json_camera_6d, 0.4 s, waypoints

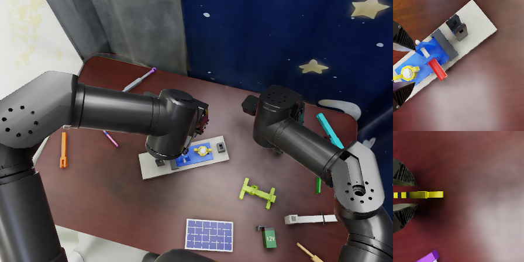R 279 47 997, 22 48 85, 58 -76 29, 25. L -24 31 906, 1 36 93, 43 -84 32, 45. Camera 969, 0 -36 -93
{"right": {"position": [0.279, 0.047, 0.997], "rotation": [-0.784, -0.431, 0.447, 0.582, -0.762, 0.286], "gripper": 0.025}, "left": {"position": [-0.024, 0.031, 0.906], "rotation": [-0.902, -0.400, 0.165, 0.433, -0.843, 0.319], "gripper": 0.045}}

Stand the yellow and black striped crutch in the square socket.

{"right": {"position": [0.281, 0.048, 1.003], "rotation": [-0.784, -0.430, 0.448, 0.582, -0.760, 0.289], "gripper": 0.000}, "left": {"position": [-0.024, 0.032, 0.906], "rotation": [-0.901, -0.401, 0.164, 0.433, -0.843, 0.319], "gripper": 0.045}}
